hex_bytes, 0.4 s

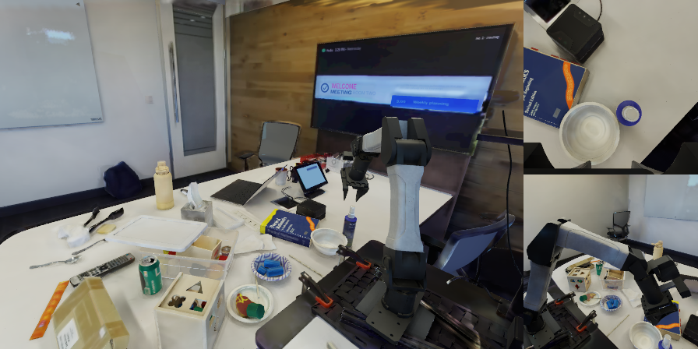R 373 423 921, 2 88 48, 100 3 -9, 45. Camera 678, 1 34 94, 100 -4 0

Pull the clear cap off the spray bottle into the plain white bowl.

87687E8447CA7F2839665
